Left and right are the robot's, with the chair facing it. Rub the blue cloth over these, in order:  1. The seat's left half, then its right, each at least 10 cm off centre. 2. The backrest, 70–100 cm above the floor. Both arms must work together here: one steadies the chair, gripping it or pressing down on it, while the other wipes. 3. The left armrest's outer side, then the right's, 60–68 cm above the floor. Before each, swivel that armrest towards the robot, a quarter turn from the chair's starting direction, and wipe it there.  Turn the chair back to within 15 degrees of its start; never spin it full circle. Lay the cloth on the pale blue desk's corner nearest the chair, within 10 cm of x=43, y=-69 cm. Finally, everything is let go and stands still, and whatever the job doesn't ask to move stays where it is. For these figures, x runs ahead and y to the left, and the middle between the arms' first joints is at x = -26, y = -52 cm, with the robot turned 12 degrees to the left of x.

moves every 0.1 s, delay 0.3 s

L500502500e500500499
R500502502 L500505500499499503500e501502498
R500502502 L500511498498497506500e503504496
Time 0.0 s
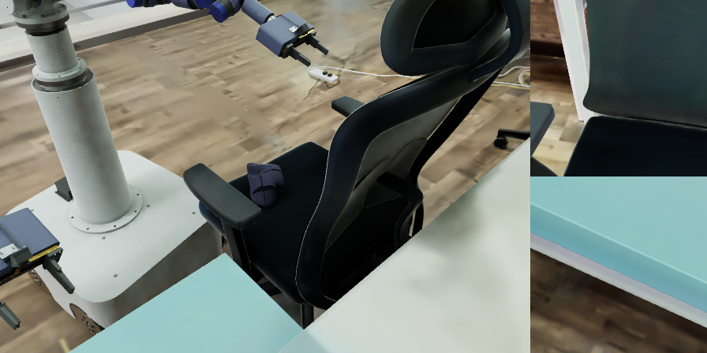C540 R416641334573540445452471417083e283615412 L533620513575536444440501420082e409608606

L500517496497496509500e504505493
L499522494496496511500e505507491
L498526492495494513500e505508489
L496531490495493515500e507509487
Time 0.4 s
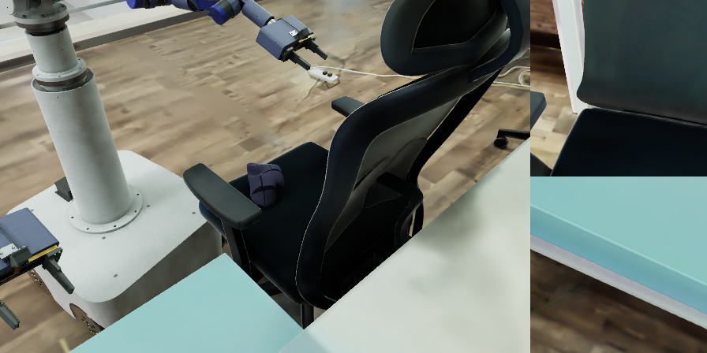C540 R416641334573540444452471417083e283615412 L533625512574540445443494418082e410609604

L495534489495492516500e508510485
L493536487495491518500e509511483
L491537485495490519500e511512481
L490539485495488520500e512512479
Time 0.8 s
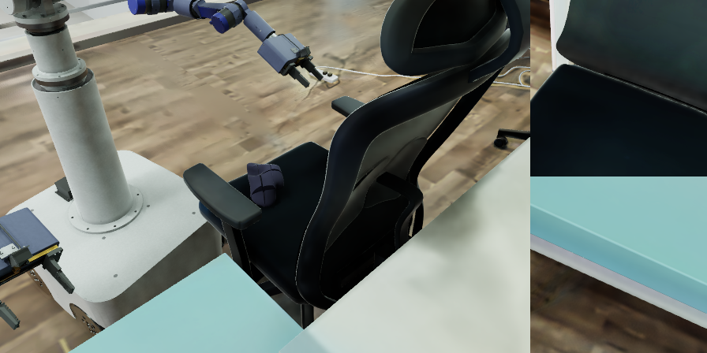C540 R416641334573540444452471417083e283615412 L531639507568552449455475414082e413613599

L488539484496487521500e513512477
L486538483497486521500e514512476
L484537482497485521500e514511475
L483535483498485521500e515510474
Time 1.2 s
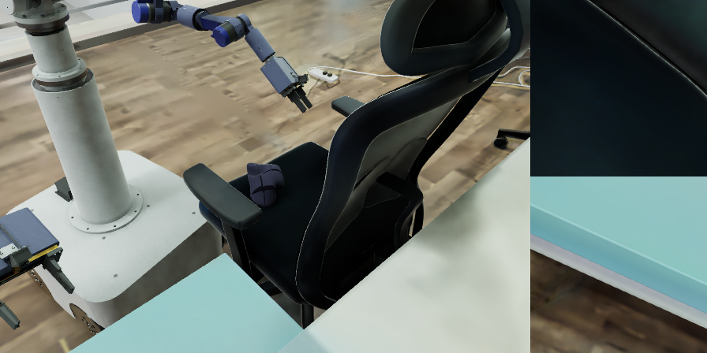C540 R416641334573540444452471417083e283615412 L527655501560566454477459411082e417618591

L482532484500484520500e516510473
L481529484501482519500e516508473
L480526486502481518500e516507473
L480522487504481517500e517506472
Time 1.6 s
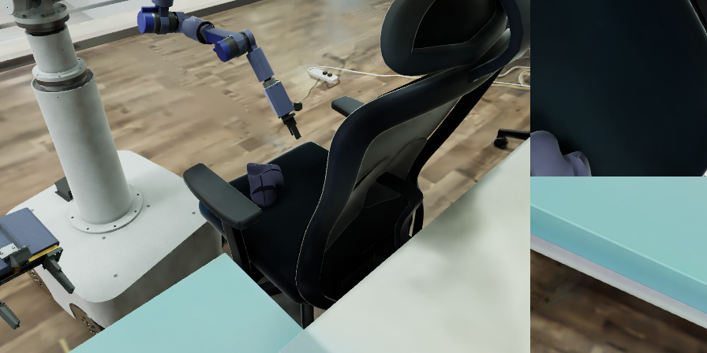C540 R416641334573540445452471417083e283615412 L518674492543584465517455413082e425623579

L481518488505481515500e517505472
L482514490506481513500e517503473
L483510493507481512500e516502473
L484506495508481510500e516501473
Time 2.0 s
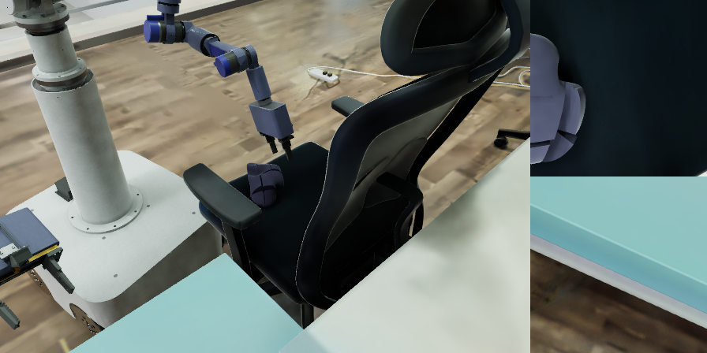C540 R416641334573540445452471417083e283615412 L510684487529593478549466420082e431625568

L485503496509481508500e516500474
L488500497510482506500e515499475
L490497499510482504500e514498476
L491495500510483503500e513497478
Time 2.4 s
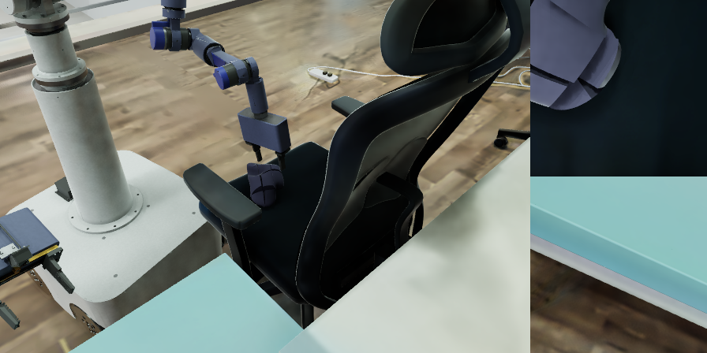C540 R416641334573540445452471417083e283615412 L502688484516599496575485436082e438626557

L492493501509485501500e512497480
L494491501509486500500e511497482
L495490502509487500500e511496482
L497490502508488499500e509496484
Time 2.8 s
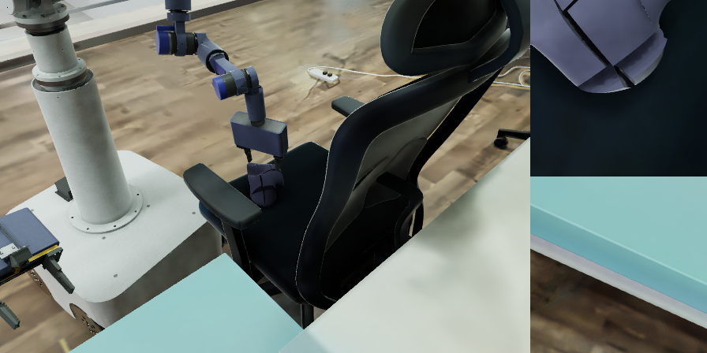C540 R416641334573540445452471417083e283615412 L496687483509598516592499460082e445625546

L498490502507489498500e508496487
L498491502506491498500e506497489
L498493502505493499500e505498492
L499494502503495499500e504498495
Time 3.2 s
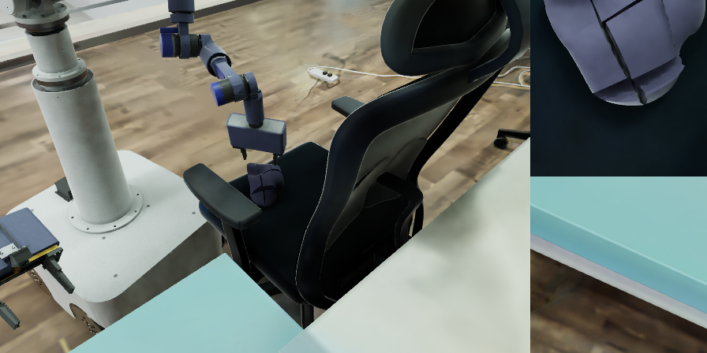C540 R416641334573540445452471417083e283615412 L494683484506595529597501478082e449623539

L500496501502498499500e501499498
Le500500499
hold
hold
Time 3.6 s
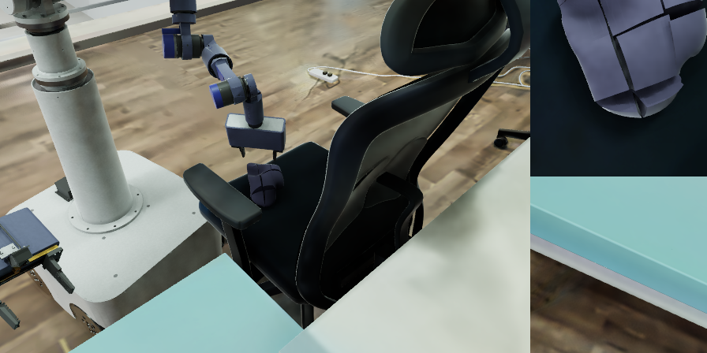C540 R416641334573540445452471417083e283615412 L494681484505594534599501484082e451623536

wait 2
L500506500500499500500
L501512499499498500500
L502513499
L501513500500499500500e492498495
L501514499e490498493
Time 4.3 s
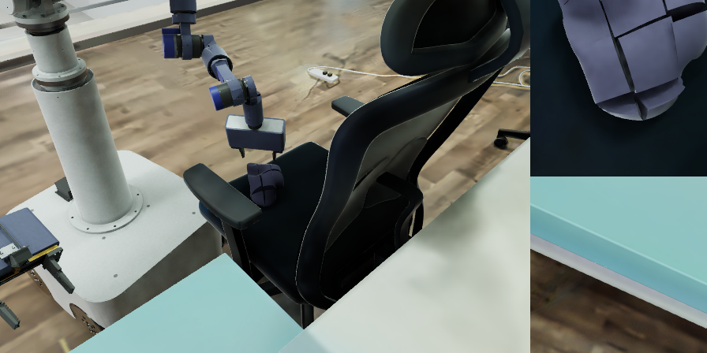C540 R416641334573540445452471417083e283615412 L494683484505594535599500486082e450622536

L501513497500498500500
L501513499
L501513499
L502513499500498500500
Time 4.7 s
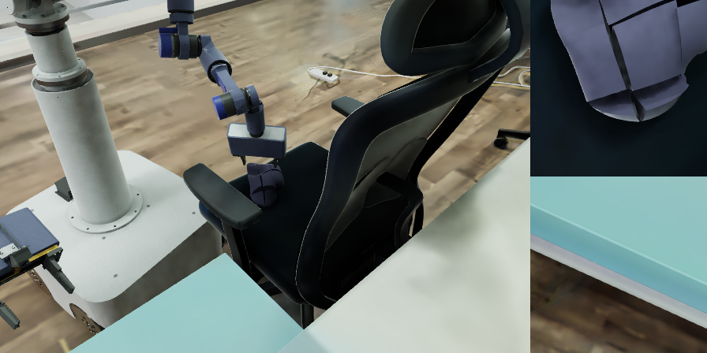C540 R416641334573540445452471417083e283615412 L494689484504594535599501488082e449622534

L502513499e495498494
L502513499e494498494
L500513498499499500500
L501514498499498500500
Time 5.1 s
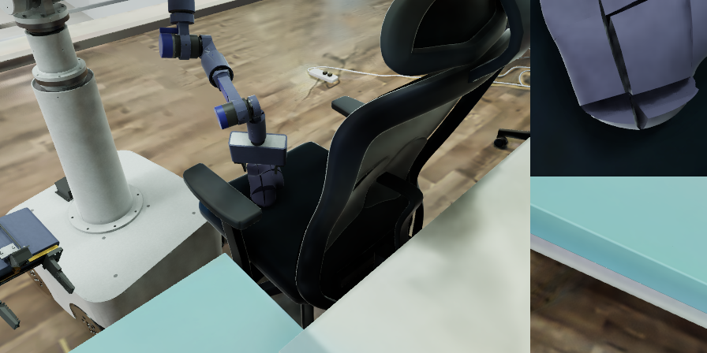C540 R416641334573540445452471417083e283615412 L495695484503594535599501490082e449622533

L502514499
L502513499500499500500
L501513499
L501513499500498500500e498497493
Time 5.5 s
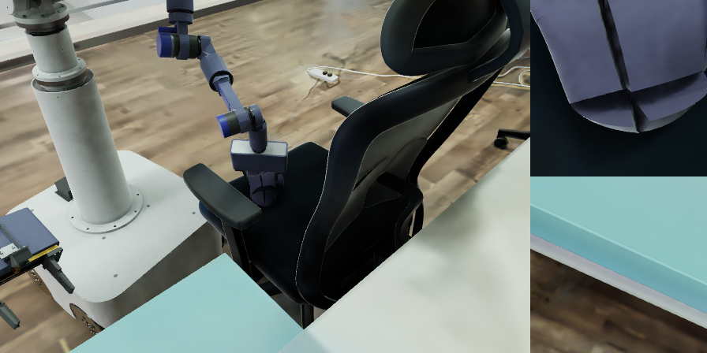C540 R416641334573540445452471417083e283615412 L495701483502594534600501492082e449621531

L502513499e498497492
L501513498
L501512498500499500500
L502511499
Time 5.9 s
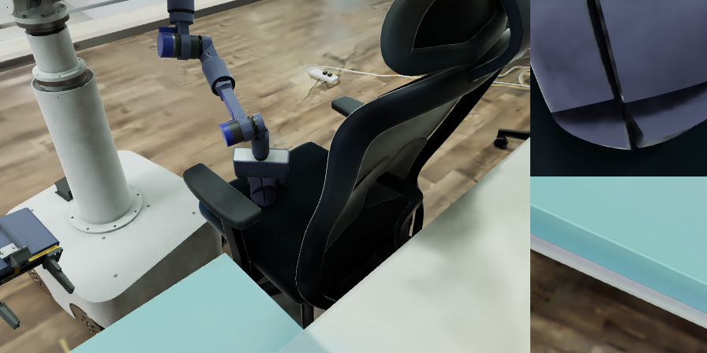C540 R416641334573540445452471417083e283615412 L496707483501594534600501494082e450620530

L502508499499499500500
L501506502
L500507505e495500498
L500507505e495499497
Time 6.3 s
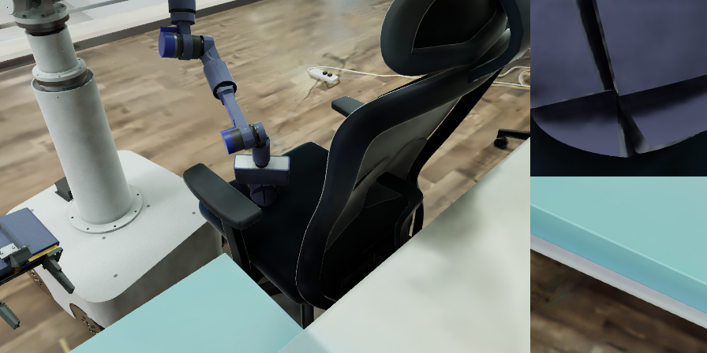C540 R416641334573540445452471417083e283615412 L497711482501594534600500495082e451620528

L499506504
L500506504
L500505504
L500504503
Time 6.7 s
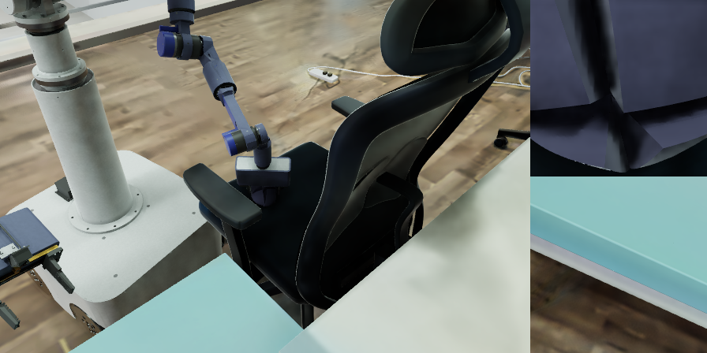C540 R416641334573540445452471417083e283615412 L497714483501594533600500496082e450620528

L500504503
L500504503
L500504502
L501503502e497499496
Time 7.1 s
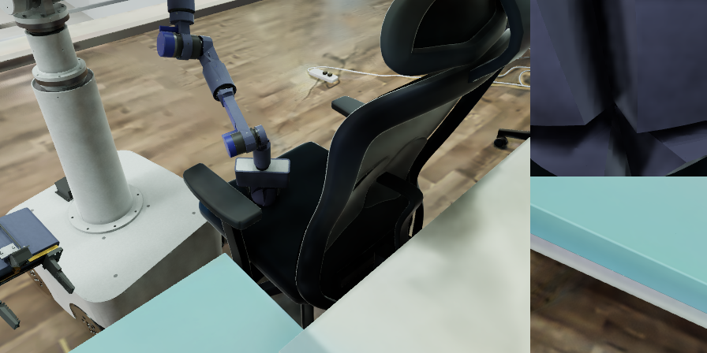C540 R416641334573540445452471417083e283615412 L497716484501594533600500496082e449620529

L500503502e496499496
L500503502
L500502502
L500502502
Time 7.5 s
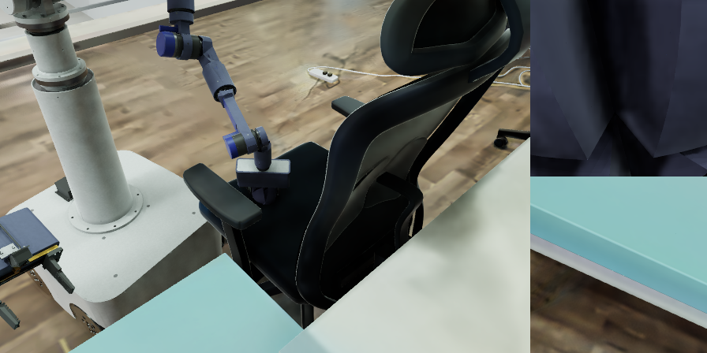C540 R416641334573540445452471417083e283615412 L497718486501594534600500496082e449620529

L500503502
L500503502
L500503502
L500503502
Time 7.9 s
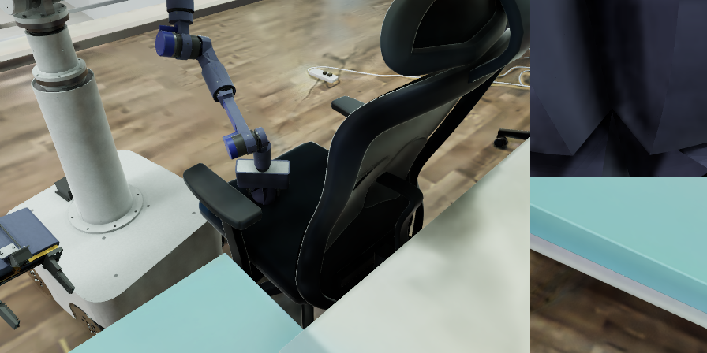C540 R416641334573540445452471417083e283615412 L497718486501594533600500496082e449620529

L500503502
L500502501e497498496
Le496498495
hold
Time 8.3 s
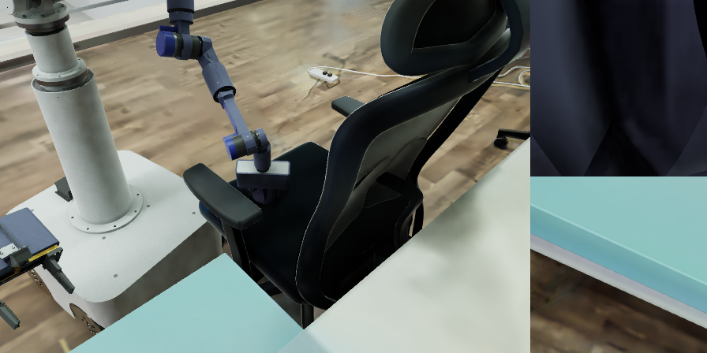C540 R416641334573540445452471417083e283615412 L497720487501594533600500496082e449620529

hold
hold
hold
hold
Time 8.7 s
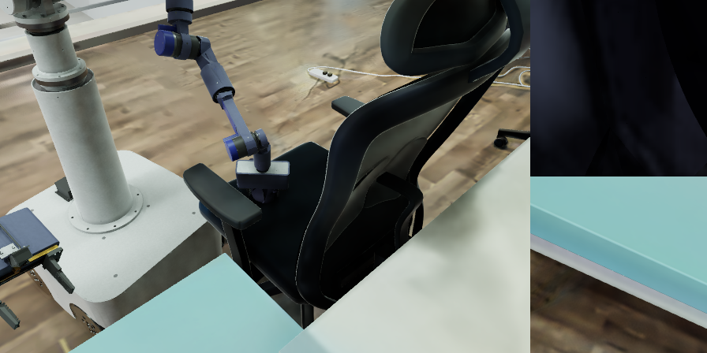C540 R416641334573540445452471417083e283615412 L497720488501594534600500496082e448620528

hold
L500500500500500500460
L500500500500500500460
L500500500500500500460
L500500500500500500460
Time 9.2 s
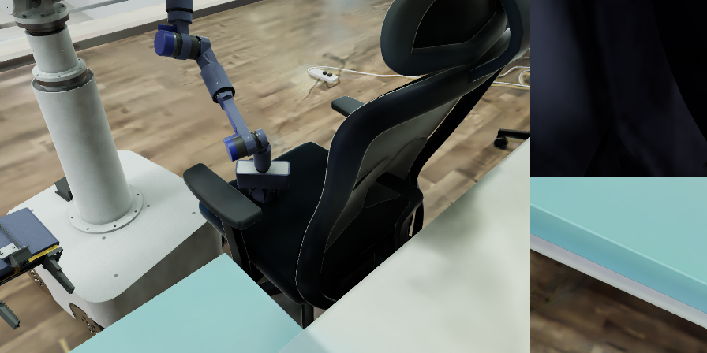C540 R416641334573540445452471417083e283615412 L497720488501594534600500496069e448620528

L500499500500500500460
L500500500500500500461
L500500500500500500462
L500500500500500500462
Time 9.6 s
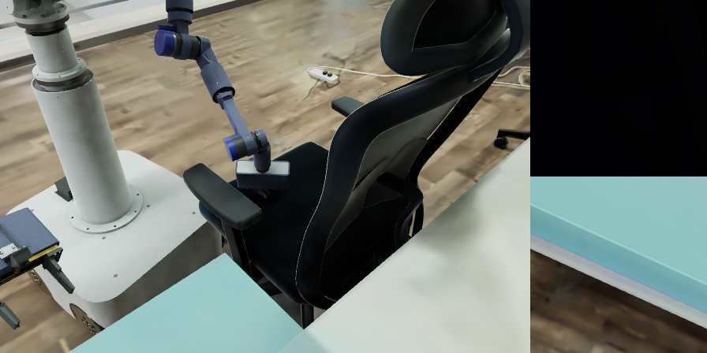C540 R416641334573540445452471417083e283615412 L497720488501594534600500496040e448620528

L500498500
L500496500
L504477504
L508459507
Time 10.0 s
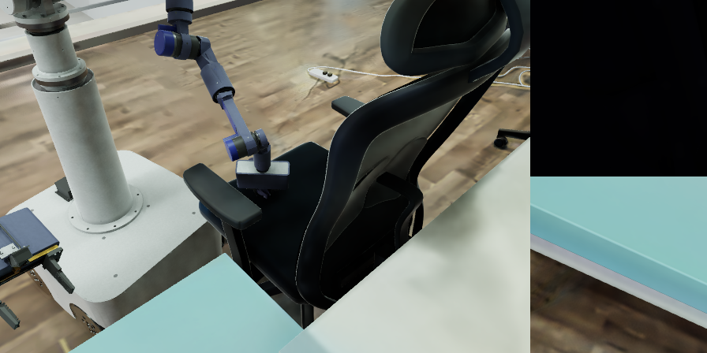C540 R416641334573540445452471417083e283615412 L497720488501594534600500496039e447620529

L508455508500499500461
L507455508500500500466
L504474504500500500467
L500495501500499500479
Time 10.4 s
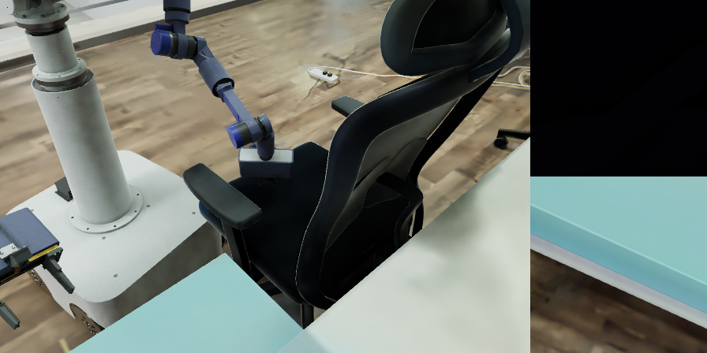C540 R416641334573540445452471417083e283615412 L500706490501594533600500496034e444621530

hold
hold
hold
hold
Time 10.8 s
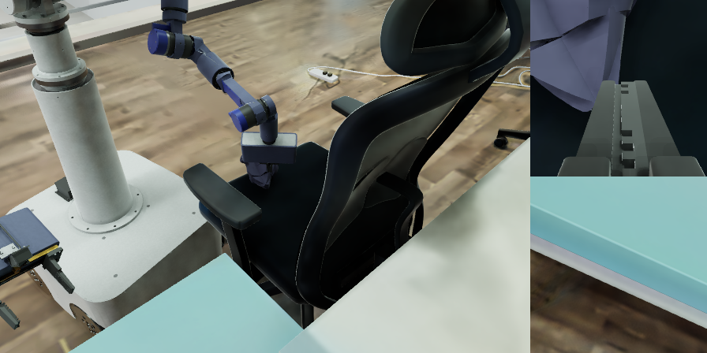C540 R416641334573540445452471417083e283615412 L501699491501594533600500496000e442621531

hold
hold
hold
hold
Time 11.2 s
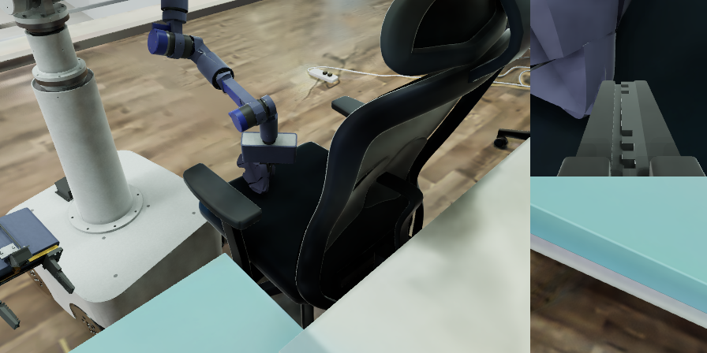C540 R416641334573540445452471417083e283615412 L501699491501594533600500496000e442621531

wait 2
L495481506498500500540
L491462512496500500540
L488458514496500501540
L488458514496500501540e488503518
L488458514496500500538e492504519
L489458515496501500521
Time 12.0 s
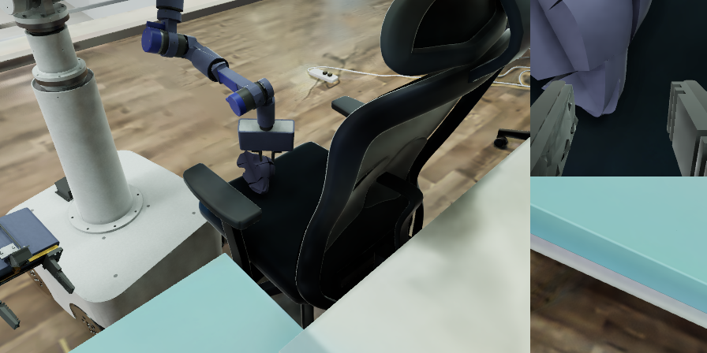C540 R416641334573540445452471417083e283615412 L498686495501596529600501496044e436621535

L494476508497500500505
L498495502
hold
hold
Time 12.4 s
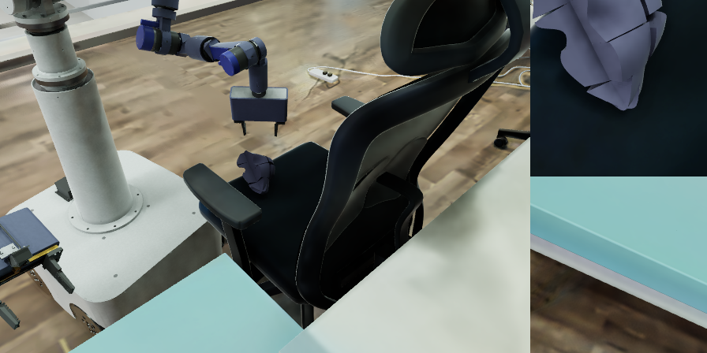C540 R416641334573540445452471417083e283615412 L494670500501597524600500496082e432622540

hold
L500506498
L499512497501500500500
L499514498501499500500
L499513498
L499513497501499500500e508503505
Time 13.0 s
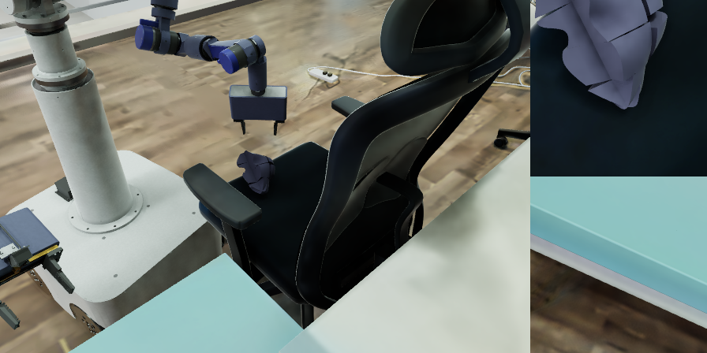C540 R416641334573540445452471417083e283615412 L494673499501597524600500496082e432622540

L499514497e511504506
L501513499501499500500
L500513498
L500508498
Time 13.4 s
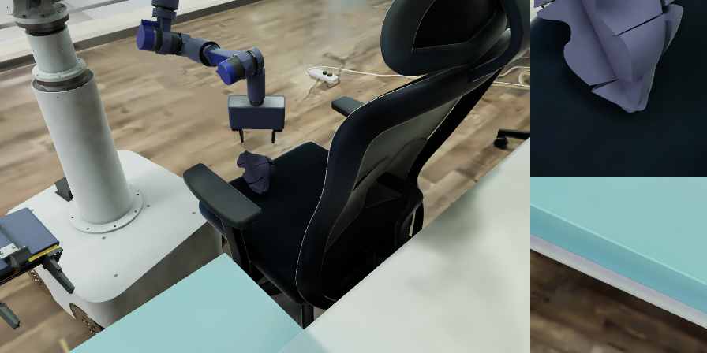C540 R416641334573540445452471417083e283615412 L493679498500597525600501498082e433622541

L499508498501499500500
L499512498
L499513497
L500513497501499500500
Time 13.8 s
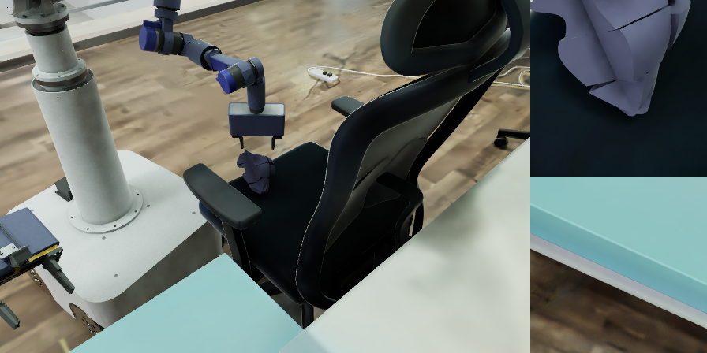C540 R416641334573540445452471417083e283615412 L492683497500596526600501499082e434623541

L500513498e506501500
L500513497501499500500
L500514498
L499513497500499500500
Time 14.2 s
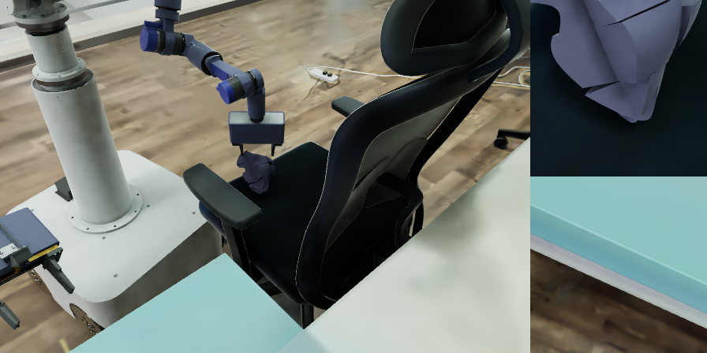C540 R416641334573540445452471417083e283615412 L492689496499596527600501500082e435623541

L499508498
L500508498501499500500
L500512498
L500513497500499500500
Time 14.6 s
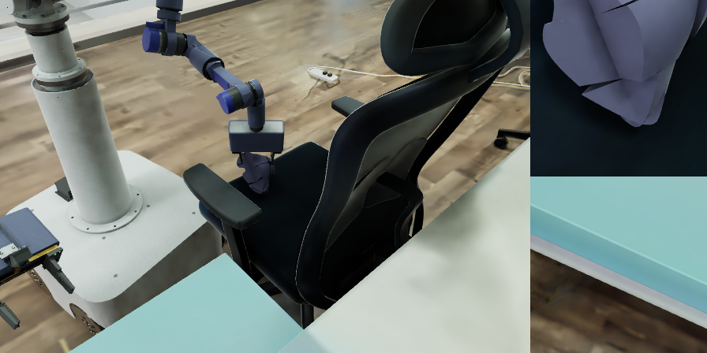C540 R416641334573540445452471417083e283615412 L492694495499596528600501502082e436623541

L499513497
L499513497501499500500e499498492
L499513497e499497491
L499513497501499500500
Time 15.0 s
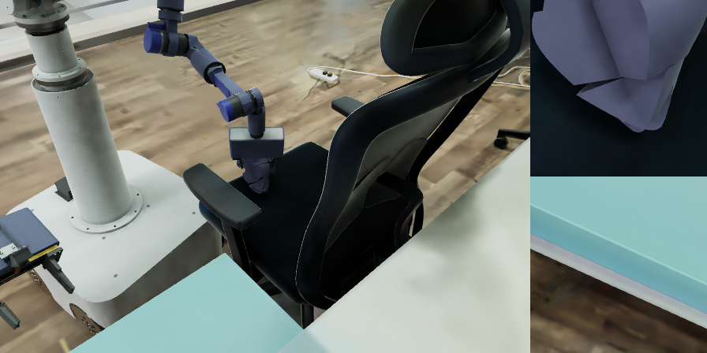C540 R416641334573540445452471417083e283615412 L492699494498596529600501503082e437623540

L500513498
L500508498500499500500
L500508500
L500512502
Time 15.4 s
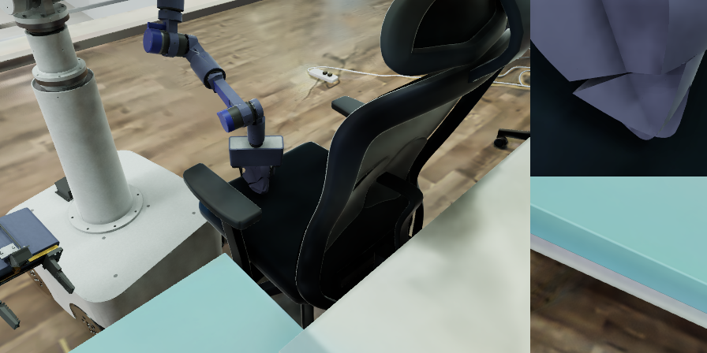C540 R416641334573540445452471417083e283615412 L491706493498595530600501505082e438622537

L500513503e498499497
L500511503e497498496
L500510502
L500510502
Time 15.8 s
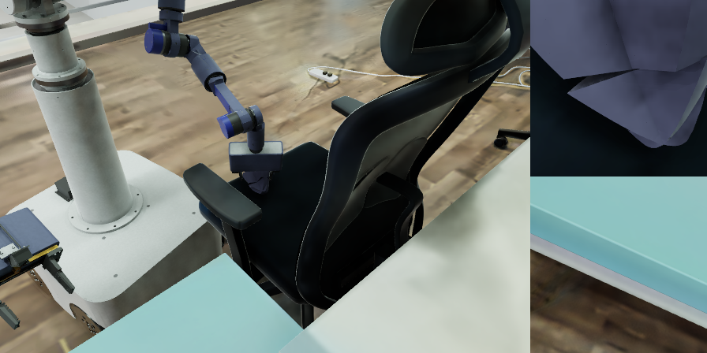C540 R416641334573540445452471417083e283615412 L491710494498595530600501506082e439622537

L500509502
L500507502
L500506501
L500506501
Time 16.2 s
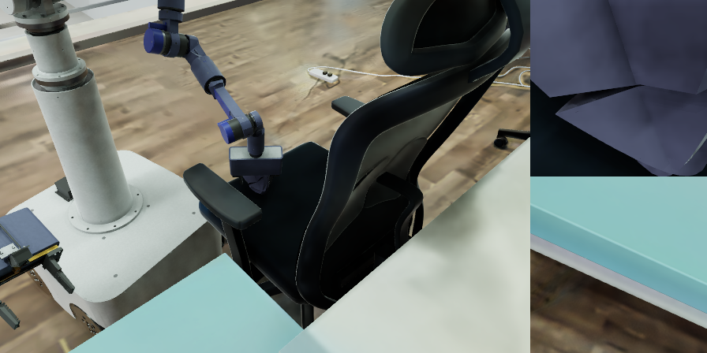C540 R416641334573540445452471417083e283615412 L491715494498595530600501505082e438622536

L501506501e497498495
L501505501e497498494
L499503500
L500502502
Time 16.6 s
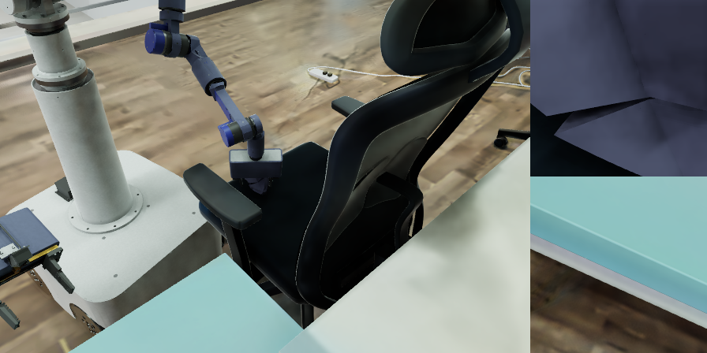C540 R416641334573540445452471417083e283615412 L491717495498595530600501506082e439622536

L500502503
L500503503
L500503502
L500502502
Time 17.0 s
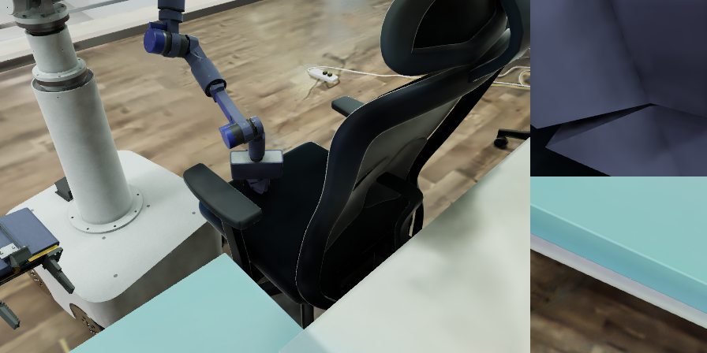C540 R416641334573540445452471417083e283615412 L491718495498595530600501506082e438622536

L500502503
L500502503
L500501503e496499497
L500501503e495498497
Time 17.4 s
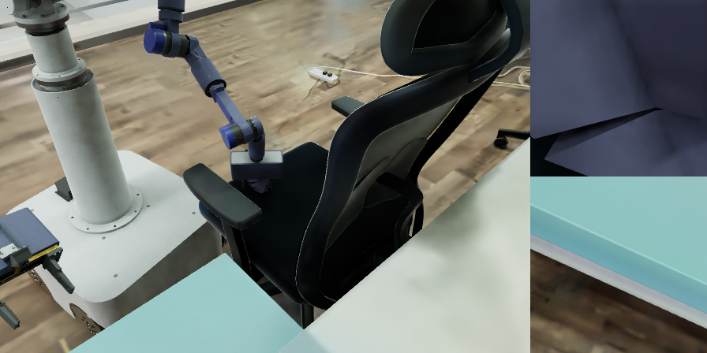C540 R416641334573540445452471417083e283615412 L491719496498595530600501506082e438622536

L499500503
L499500503
L500501503
L500501503
